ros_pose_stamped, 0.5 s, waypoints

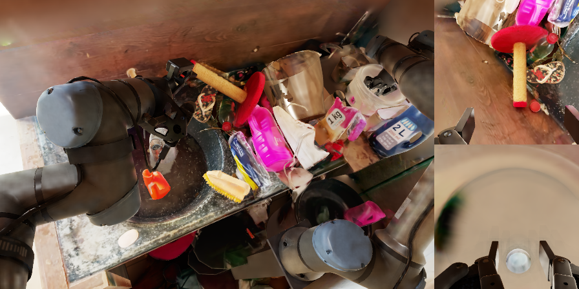R 416 -949 34, 0 0 -100, -57 -82 0, 45. L 442 -60 333, 41 -71 -57, -28 50 -82, 88. Camera 101 120 794, 36 -36 -86, -42 -89 20
right_pose: {position: {x: 0.4157, y: -0.9490, z: 0.0341}, orientation: {x: -0.954, y: 0.300, z: 0.000, w: 0.000}}
right_gripper: {position: 0.0446}
left_pose: {position: {x: 0.4423, y: -0.0597, z: 0.3332}, orientation: {x: -0.227, y: 0.857, z: -0.446, w: 0.119}}
left_gripper: {position: 0.0876}

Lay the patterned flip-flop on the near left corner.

right_pose: {position: {x: 0.4155, y: -0.9493, z: 0.0445}, orientation: {x: -0.954, y: 0.301, z: 0.000, w: 0.001}}
right_gripper: {position: 0.0696}
left_pose: {position: {x: 0.4423, y: -0.0598, z: 0.3334}, orientation: {x: -0.226, y: 0.858, z: -0.446, w: 0.118}}
left_gripper: {position: 0.0872}
